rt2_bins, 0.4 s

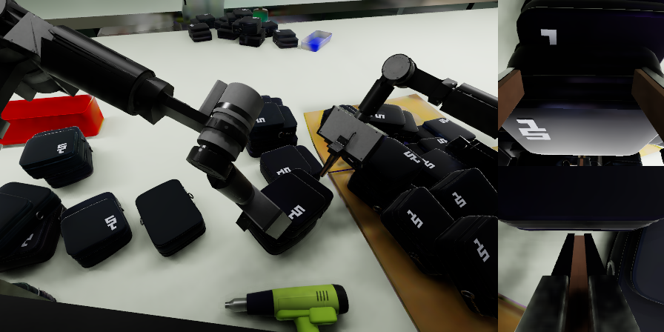R 585 -148 121, -31 37 -88, 67 74 8, 0. L 423 -5 134, 32 -29 -90, 67 74 0, 61. Base. Head 6 47. Camera 132 8 612, 68 8 -73, 11 -99 0

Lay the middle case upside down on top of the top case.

0 128 127 121 128 128 128 255 128 128 121 128 128 128 45 128 128 128 128 128
